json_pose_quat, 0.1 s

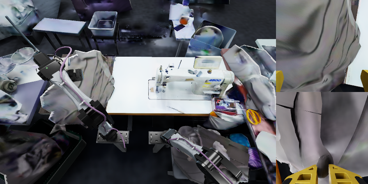R -163 -436 -26, 66 -29 -69, -69 12 -71, 9. L 259 379 312, 53 10 -84, 21 -98 1, 93. Camera -181 -15 934, 49 3 -87, 2 -100 -2
{"right": {"position": [-0.163, -0.436, -0.026], "rotation": [0.188, -0.568, 0.724, -0.345], "gripper": 0.009}, "left": {"position": [0.259, 0.379, 0.312], "rotation": [0.023, -0.954, -0.102, -0.281], "gripper": 0.093}}

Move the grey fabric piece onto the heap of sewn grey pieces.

{"right": {"position": [-0.159, -0.421, -0.035], "rotation": [0.193, -0.559, 0.736, -0.329], "gripper": 0.000}}
